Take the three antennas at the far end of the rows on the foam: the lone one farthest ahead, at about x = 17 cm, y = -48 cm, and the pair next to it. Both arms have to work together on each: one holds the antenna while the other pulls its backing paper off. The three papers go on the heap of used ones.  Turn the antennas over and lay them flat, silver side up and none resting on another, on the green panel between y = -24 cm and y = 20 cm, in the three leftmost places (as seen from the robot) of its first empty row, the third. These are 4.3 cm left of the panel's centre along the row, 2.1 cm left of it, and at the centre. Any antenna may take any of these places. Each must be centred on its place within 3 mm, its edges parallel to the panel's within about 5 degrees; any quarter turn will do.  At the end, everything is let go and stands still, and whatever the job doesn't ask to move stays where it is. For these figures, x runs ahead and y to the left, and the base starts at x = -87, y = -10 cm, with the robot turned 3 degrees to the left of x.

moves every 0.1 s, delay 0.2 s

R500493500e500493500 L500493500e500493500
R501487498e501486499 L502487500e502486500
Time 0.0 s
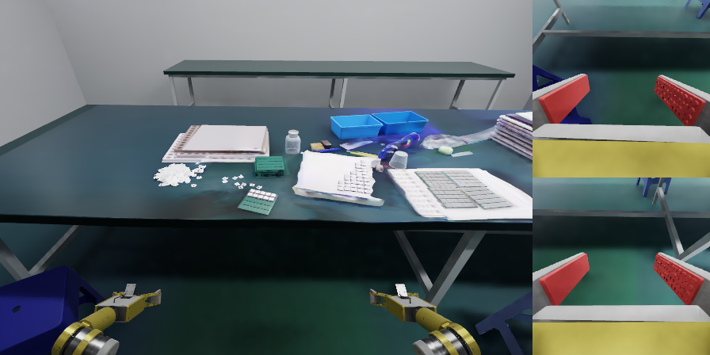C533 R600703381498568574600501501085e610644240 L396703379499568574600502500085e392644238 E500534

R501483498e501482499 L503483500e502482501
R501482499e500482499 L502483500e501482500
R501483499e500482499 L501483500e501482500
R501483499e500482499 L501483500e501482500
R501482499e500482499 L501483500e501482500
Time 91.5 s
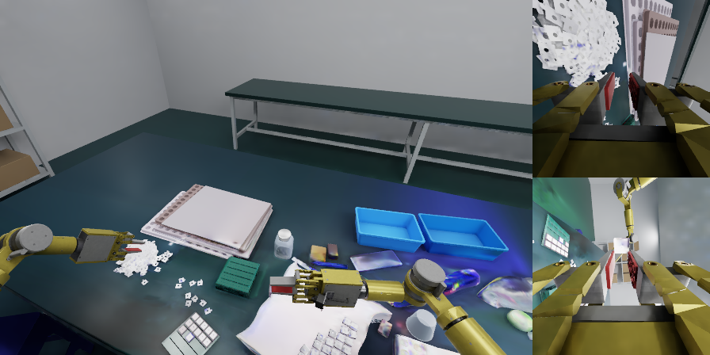C533 R503642345400494502506400505019e610640271 L389677406543568560535427559026e357622278 E500534

L549482465504513491500
L549482466504513491500
L550481466504513490500e511513486
L550481466505513490500e513513488
L551480466505513490500
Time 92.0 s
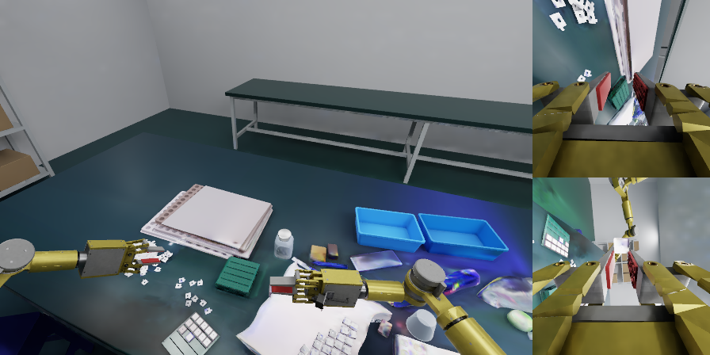C533 R503642345400494502506400505019e610640271 L416667387567554551535416543033e357628267 E500534

L550481466504513490500
L549481467504513491500
L551481465505513491500
L552480465505513490500
L551480465504513490500
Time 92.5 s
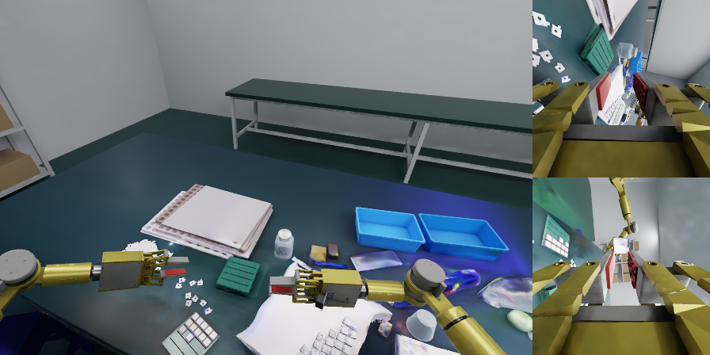C533 R503642346400494502506400505019e610640271 L443656369586536536528408526033e364634263 E500534

L550480466504513490500
L551480465505514490500
L550480466505513491500
L551479466504513491500e530507505
L547483471503511492500e530506506
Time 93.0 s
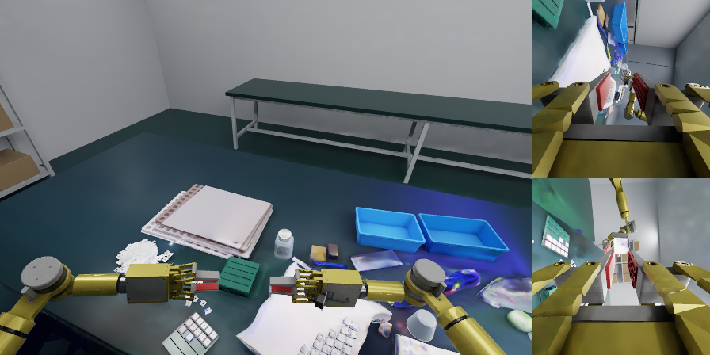C533 R503642346400494502506400505019e610640271 L471647350597517514516402512033e374638263 E500534

L541486479503508493500
L534492487502505496500
L527496495
L518499498
L512499498
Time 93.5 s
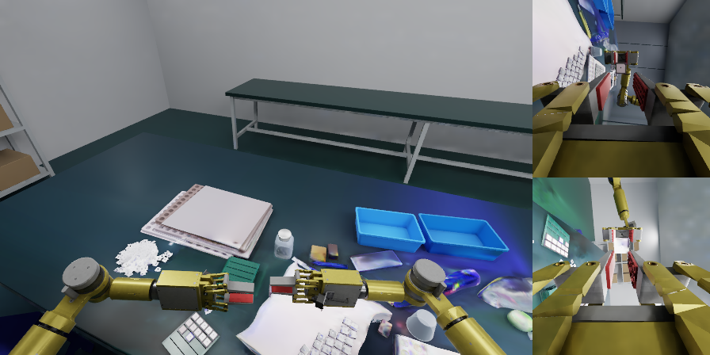C533 R503642346400494502506400505019e610640271 L493640338600506500506400505033e386640266 E500534

L505499500
hold
hold
hold
hold
